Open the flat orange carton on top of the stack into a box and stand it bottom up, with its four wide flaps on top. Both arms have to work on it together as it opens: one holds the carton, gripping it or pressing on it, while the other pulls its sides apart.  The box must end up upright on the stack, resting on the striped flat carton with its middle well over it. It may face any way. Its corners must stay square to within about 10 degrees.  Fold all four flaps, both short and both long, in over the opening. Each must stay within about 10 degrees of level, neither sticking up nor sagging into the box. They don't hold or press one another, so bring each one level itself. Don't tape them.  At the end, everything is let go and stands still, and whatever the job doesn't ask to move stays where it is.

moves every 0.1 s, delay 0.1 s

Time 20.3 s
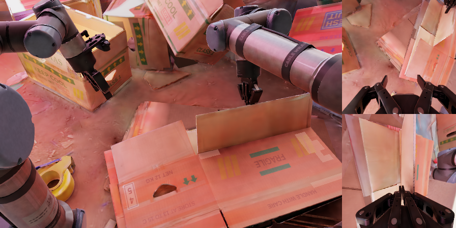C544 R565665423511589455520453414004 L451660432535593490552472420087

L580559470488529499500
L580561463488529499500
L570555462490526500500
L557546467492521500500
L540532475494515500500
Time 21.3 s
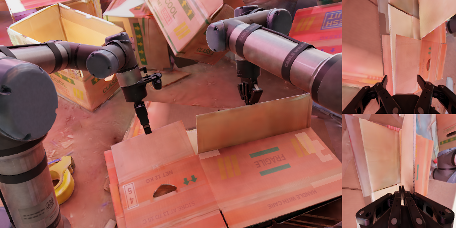C544 R565665423511589455520453414004 L480683418526589463519458411087

hold
hold
hold
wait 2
L499505504500499500460
L498510507500499500460
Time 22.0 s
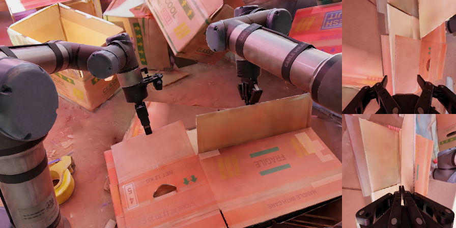C544 R565665423511589455520453414004 L481684418526589463519458411087

L498513510500499500460
L499518509
L500521506500499500467
L501523504500499500481
L502523501
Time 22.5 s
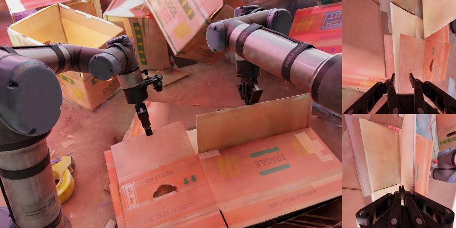C544 R565665423511589455520453414004 L481688420526589464519458411047

L503521497
L505520492
L506517490
L506513485
L507510482
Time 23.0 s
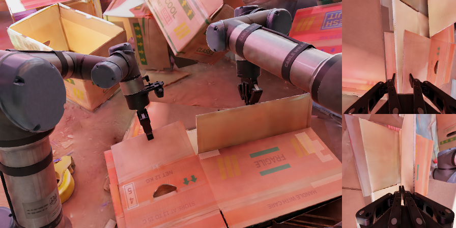C544 R565665423511589455520453414004 L482693419526589464520458411044

L506507480
L503491482
L500477484
L498463484
L497454482
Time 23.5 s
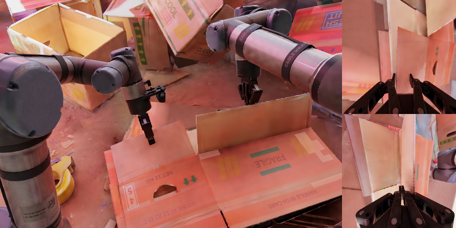C544 R565665423511589455520453414005 L483693414526589464520458411044

L498449479
L499448476
L500449471
L501451468
L503454464
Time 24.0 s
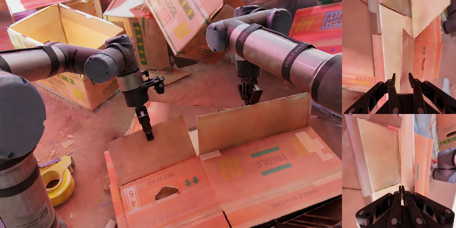C544 R565665423511588455520453414005 L483679408526589463520458411044

L505458460
L505472469500501500491
L504484478499501499491
L503496486499501499491
L502503492
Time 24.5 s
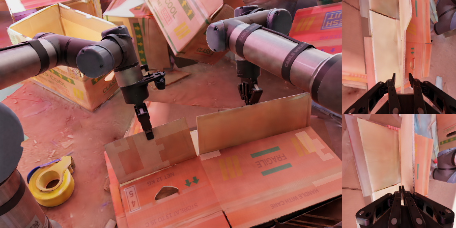C544 R565665423511588455520453414005 L484668399526589463519458411041

L501506495498500500500
L501507497
L501507499
L501507499498500500500
L501507499
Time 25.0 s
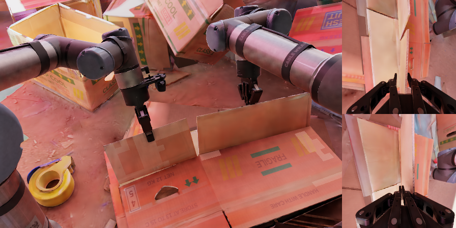C544 R565665423511589455520453414005 L484669397527589462519457412035

L501506499
L500506499
L500506499499500499500
L500505499
L500505499
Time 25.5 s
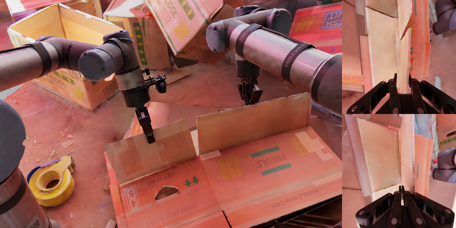C544 R565665423511589455520453414005 L485671397527588461519455412035

L500505500499500500500
L500505500
L500506500498500500500
L500505500
L500505500
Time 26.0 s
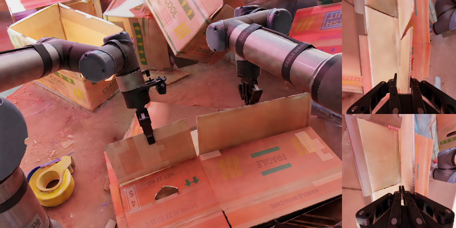C544 R565665423511589455520453414005 L485672397527588460519455413035

L500504500
L500503500499500500465
L500502500500500500465
L500502500500500500465
hold
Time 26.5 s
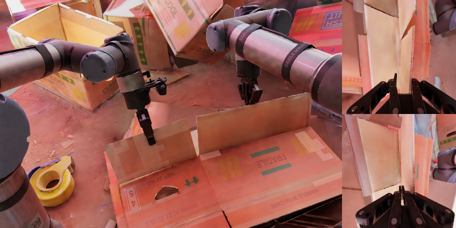C544 R565665423511589455520454414005 L485673397527587459518454413025

L499501499500500500475
L499501499500500500490
L499501499500500500495
L499501499500500500495
L499501499500500500495
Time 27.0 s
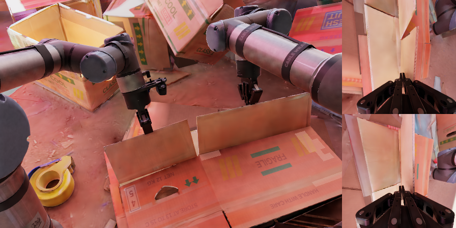C544 R565665423511589455520453414005 L485673397527587459518454413004

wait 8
R500480497503499501496 L499479498503501501495
R501459494506499502496 L500458497506502502495
R501439489509499503496 L500438495509503504495
R501426485511498503496 L501423493511504504495
R500420480512498503496 L501417489512504505495
R500418476513498503496 L500414486513504505496
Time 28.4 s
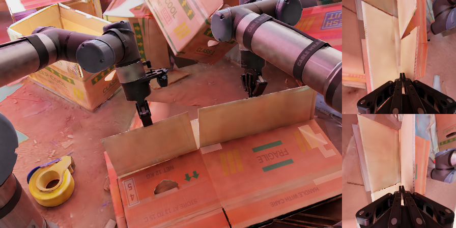C544 R566653421510591461522460411005 L485661396524590464517460410004

R499419470513498504496 L500414480514504506496
R499420465514499504496 L499415476514505506496
R498424458514499504496 L498418470515505506496
R497427452514499504496 L497421465515505506496
R495432446514499504496 L495426460515506505496
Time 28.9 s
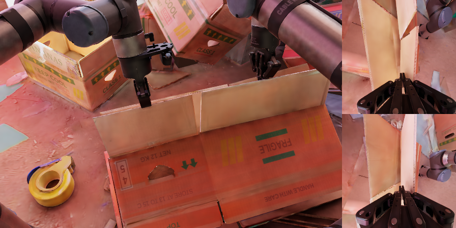C544 R565629412507596474524473407005 L485636390517596476515473405004

R494436441514499504496 L493430456515507505496
R493442436514499505496 L492436454515510504496
R493446432514500505496 L490440453515513503496
R494459441511500504496 L491453461513513502496
R496470452509500503496 L493465470510512501496
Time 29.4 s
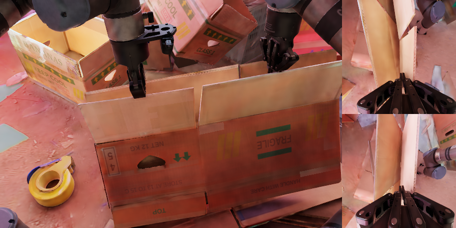C544 R563609394503599489526489404005 L483616378511599490507489401004

R497480463506500502496 L494475478508511501496
R498486470505500501496 L495482484506510500496
R498489474504501501496 L496486487505510500496
R497491476504501501496 L496487488505509500496
R497493477504501501496 L497489489505510500496
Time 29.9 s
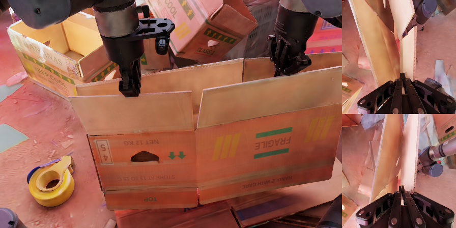C544 R562602382501600497526497403004 L481608371510599497496497400004

R497495477504501501496 L497490490505511501496
R497496476504501501496 L498492490505512501496
R497497476503500501496 L498492491505513501496
R497498479 L498494492504511501496
R497499479503500501496 L499495493504512501496
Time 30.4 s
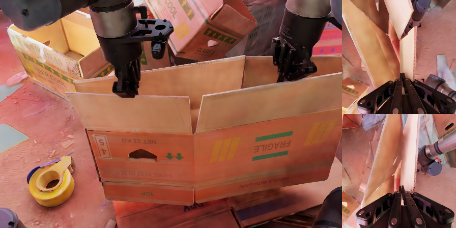C544 R561600375500600501525501403004 L480606368509600500484502401004

R497501479 L500496495504514501496
R497502478503501501496 L501496495504515501496
R497502481 L501497496504514501496
R497504480503501501496 L502498497504516501496
R497505480 L503499499504517501496
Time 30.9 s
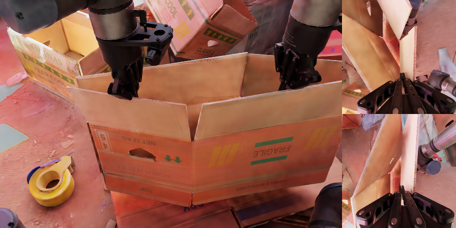C544 R560600369499600504525504403004 L480605366508600503471505405004

R497506481 L504500500504518502496
R497508480503500500496 L506502502504521502496
R496509479 L509503504503524503496
R497510480503501500496 L511504506503526503496
R497510481 L514505507503528503496
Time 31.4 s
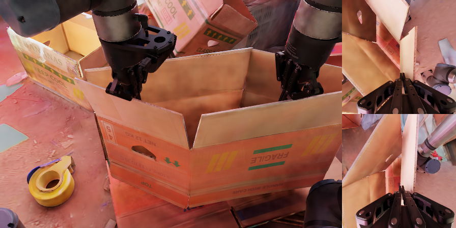C544 R559602363498600507524507403004 L482606366507600505452508413004

R497509484 L516504510503529502496
R498508487 L517503512502529501496
R498506491 L514502511502523501496
R499505495 L515501512501522500496
R499504497 L515501513501521500496
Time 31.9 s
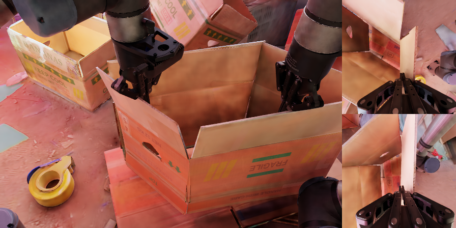C544 R559604358498600508523509403004 L486607369506600506429508430004

R500503499 L515500513500519500496
R500503499 L515501513500519500496
R500503500 L515501512500518500496
R499503500 L514501512500518500496
R499502500 L513500510500515500496
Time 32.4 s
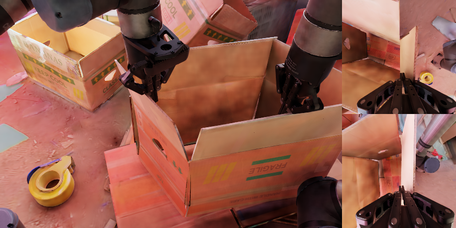C544 R559605358498600508523509403004 L491608373507600504416508446004

R499502500 L512500509501514500496
R499502500 L511500508501513500496
R500502500 L511501507501512500496
R500502500 L511501506500511499496
L510501505500511499496
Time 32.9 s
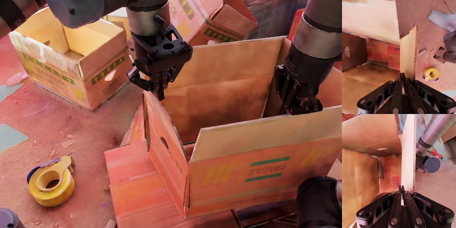C544 R559606358498600508523509403004 L495608375507600504409508460004

R500501500 L509500504500509499496
R500502500 L508501504500508500496
R500502500 L507501503500507500496
R500503500 L506502503500506500496
R500503500 L506502502500506500496
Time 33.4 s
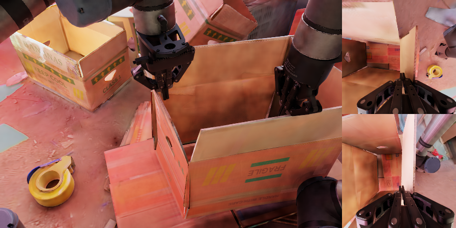C544 R559606358498600508523509403004 L497609377508600503406508467004

R500503500 L505502502500505500496
R500503500 L505501501501505500496
R500503500 L504501501501504500496
R500502500 L504501501501504499496
R500502500 L504501501500504499496
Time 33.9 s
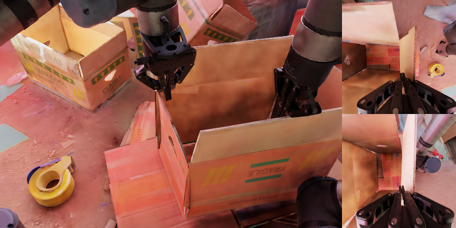C544 R559607358498600508523509403004 L498610377508600502404508472004

R500502500 L504501502500504499496
R500502500 L504502501500503500496
R500502500 L504503501500503500496
R500502500 L503502501500503500496
R500502500 L503502501500503500496
